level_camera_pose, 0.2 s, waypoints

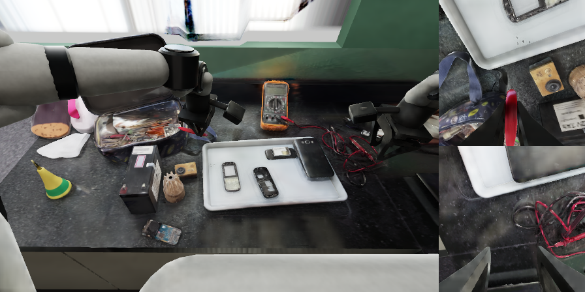R 379 372 349, -8 100 0, 16 1 99, 44. L -49 391 431, -2 100 9, -28 8 -96, 11. Base. Camera 523, 0 72 69, 100 -1 0
R595593337492600500516501599044 L488598358498600509472508404011 B500500500

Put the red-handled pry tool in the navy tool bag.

R595593337492600500516501599046 L483598360498600510481509402007
